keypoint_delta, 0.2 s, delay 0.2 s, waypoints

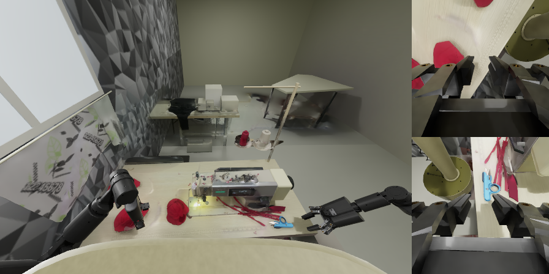R 498 747 283, -57 82 3, 5 0 100, 39. L -313 725 282, -7 100 -1, 49 2 -87, 26. Base. Camera 844, 0 61 80, 100 0 0

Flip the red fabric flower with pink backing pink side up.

R500500501499499495500499504 L537511492495503536557493536 B500500500
